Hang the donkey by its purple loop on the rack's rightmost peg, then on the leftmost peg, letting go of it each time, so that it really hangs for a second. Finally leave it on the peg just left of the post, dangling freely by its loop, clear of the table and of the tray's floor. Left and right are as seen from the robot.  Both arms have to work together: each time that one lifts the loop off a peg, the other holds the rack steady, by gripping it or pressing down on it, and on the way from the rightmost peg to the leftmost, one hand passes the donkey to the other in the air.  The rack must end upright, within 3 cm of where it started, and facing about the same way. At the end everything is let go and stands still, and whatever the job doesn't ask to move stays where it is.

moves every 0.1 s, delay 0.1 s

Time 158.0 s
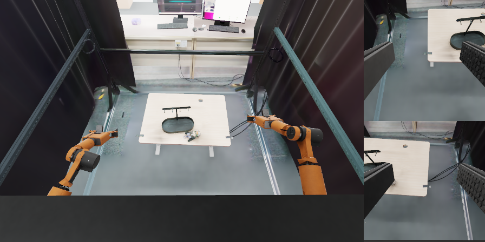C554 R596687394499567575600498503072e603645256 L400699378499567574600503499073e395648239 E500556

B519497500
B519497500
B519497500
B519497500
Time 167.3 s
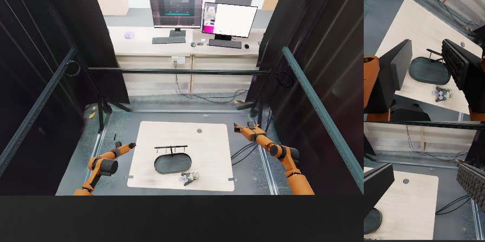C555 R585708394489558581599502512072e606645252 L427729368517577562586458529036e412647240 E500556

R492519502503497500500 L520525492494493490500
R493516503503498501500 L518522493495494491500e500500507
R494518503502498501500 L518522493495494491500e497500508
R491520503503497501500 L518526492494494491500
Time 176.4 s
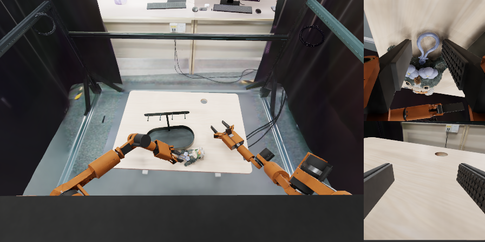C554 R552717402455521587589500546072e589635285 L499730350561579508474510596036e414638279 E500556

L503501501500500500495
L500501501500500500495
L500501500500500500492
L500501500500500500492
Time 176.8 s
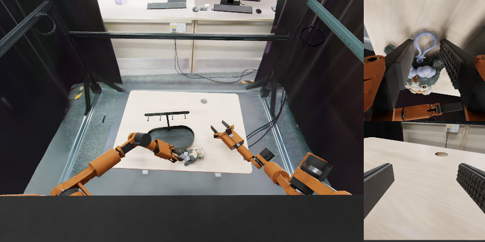C554 R552717402455521587589500546072e589635285 L499730352561579509474510596031e414637280 E500556

L500500500500500500492
L500501499500500500492
L500501500500500500495
L500500500500500500495
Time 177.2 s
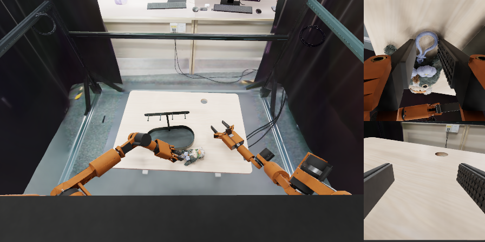C554 R552717402455521587589500546072e589635285 L499730352561579509474510596026e414637280 E500556

L500500500500500500506
hold
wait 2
R500492489 L500497500
R499483479 L500493500
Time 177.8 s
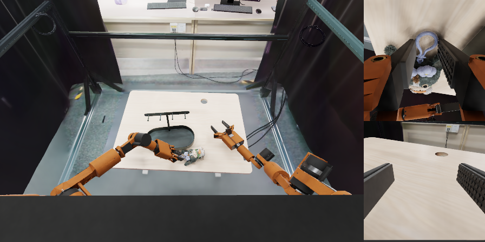C554 R551716401454521587589500547072e592636283 L499729352561579509473510596026e414637280 E500556

R500479476499499500500e562514453 L501485500504503501500
R506491480e537506470 L503479500508505502500
R504497489498500498500 L504476500512507503500
R500498492498499498500 L504475500514509504500
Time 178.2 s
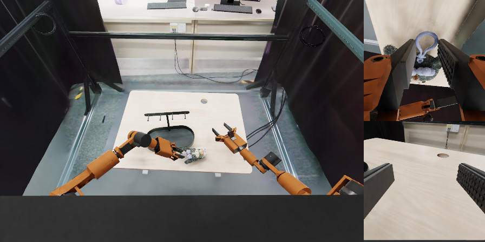C554 R552711393455523586589500546072e614641268 L501721352560579513479501598026e411639277 E500556

R500499493 L504475500515510505500e488504493
R499499493498499499500 L504476500515510505500e489503495
R499499494 L503477501515510505500
R499499494498499499500 L502477501515510506500
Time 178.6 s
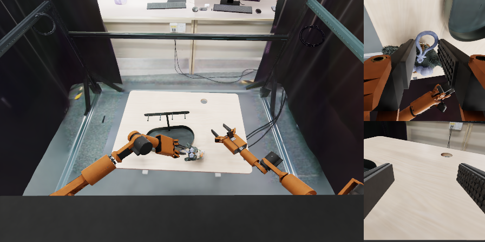C554 R550709390454526585588500548072e619641265 L503709353557579523496475597026e407641274 E500556

R497499494 L502479501514510507500
R498500494498499499500 L503480502514510507500
R498501493 L502481502514510507500
R498500494499499499500 L502482502514510507500e504503494
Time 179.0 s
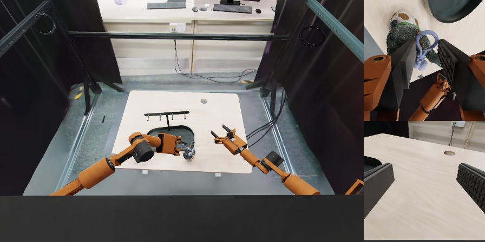C554 R549709388453529583587500549072e622640264 L504700353553579531512457590026e405641273 E500556

R496499495498498499500 L502483503514510508500e507504492
R497501494 L503484503514510508500
R498501495498499499500e503501496 L502486504513510508500
R497501495 L501486504513509509500e509503494
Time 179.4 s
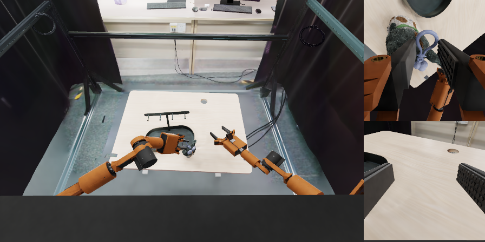C554 R548709385451531581586501551072e624639264 L505693354549578539531443576026e407642271 E500556

R497501494499499497500 L501488505513509510500e514505489
R496501494 L502490504513509509500
R496500495499499499500 L501491505513509510500
R496501495498499499500e507497503 L501492505512509511500e511503493
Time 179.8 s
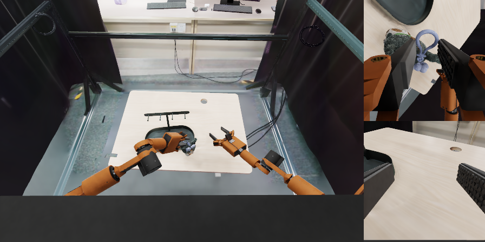C554 R546709383451534580585500552072e626639263 L505688356544576548550435557026e410643270 E500556

R496501495498499499500 L500493506512509511500e515505488
R497501495498499500500 L502495505511509510500
R497501495498499499500 L501496506511509511500
R497501495 L501496507512509512500e512503492
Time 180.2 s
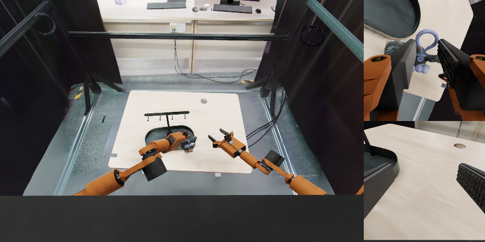C554 R545709380450537579585500553072e628638263 L506685358539574556568436537026e413643268 E500556

R497501496499499500500 L501498507511508513500e517505485
R497501495498498499500 L500499506510507512500
R497501495 L500499507511508512500
R497501496498499499500 L501500507511508513500e511502491
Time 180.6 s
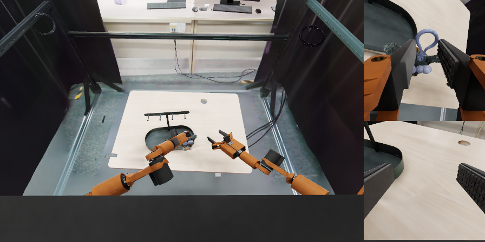C554 R543709379449539577583500555072e630637265 L506684362531570564584448515026e417644266 E500556

R497500497 L500502508510508514500e516503486
R499500497499499499500 L502502506509508513500
R498500497 L501502507509507514500
R499500499 L500501508510507515500e512501493
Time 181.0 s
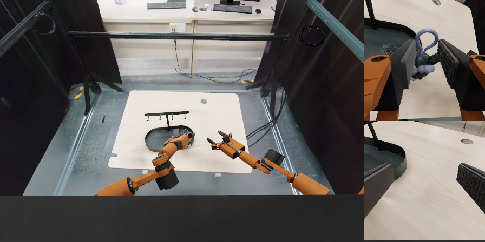C554 R542709377449542575583500556072e632636266 L506685365525566571594467498026e420644264 E500556

L500501507510508515500e514502487
L501501506508507514500
L500502508507506514500
L499501510508505513500e512500495
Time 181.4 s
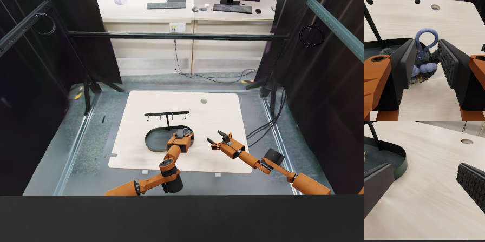C554 R542709377449542575583500556072e632636266 L506686368520562576598487485026e424644263 E500556

L500500510505503508500e514501490
L501500509501501502500
L500500509501501501500
L500500507
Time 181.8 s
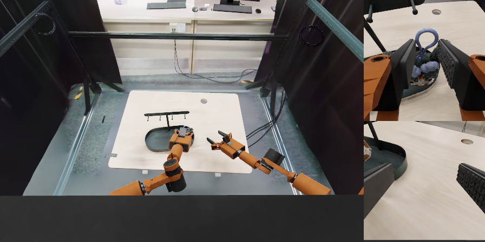C554 R542709377449542575583500556072e632636266 L506686371517559579598498480026e427643263 E500556

L500500506e508500496
L500500505500500501500e509500494
L501500504
L501500505
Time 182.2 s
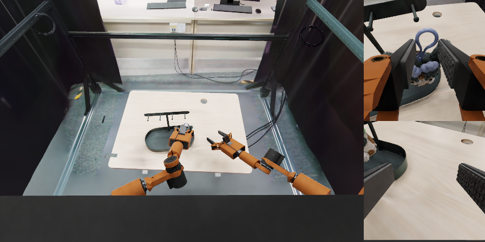C554 R542709377449542575583500556072e632636266 L506685374516559579598500480026e429643263 E500556

L500501505
L500500503
hold
hold
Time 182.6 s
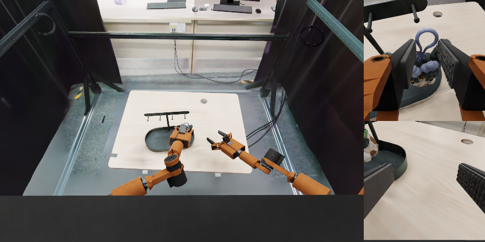C554 R542709377449542575583500556072e632636266 L506686375516559579598500480026e429642264 E500556

hold
L499501503
L497501507
L496501515
L497500520
L498500520
